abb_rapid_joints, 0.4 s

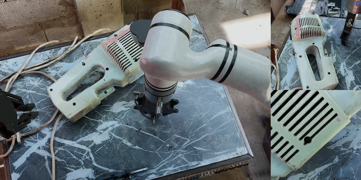R joints 75 93 -114 -71 -110 -104 259, 359 -88 11, 1 1 -100, -35 -94 -1, 3. L joints -45 -64 97 73 69 87 -123, 387 148 129, 13 -66 -74, -98 -19 0, 13. Camera 119 21 790, 36 -10 -93, -26 -96 0
T_ROB_R: MoveAbsJ [74.9,93.1,-113.9,-71.0,-109.7,-103.8,259.3], vmax, fine, tool0;
T_ROB_R: g_MoveTo 3.1;
T_ROB_L: MoveAbsJ [-44.7,-64.0,96.9,73.1,69.0,87.2,-123.2], vmax, fine, tool0;
T_ROB_L: g_MoveTo 12.6;

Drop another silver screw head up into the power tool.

T_ROB_R: MoveAbsJ [68.6,86.9,-108.3,-84.6,-106.8,-101.1,251.4], vmax, fine, tool0;
T_ROB_R: g_MoveTo 0.0;
T_ROB_L: g_MoveTo 11.9;
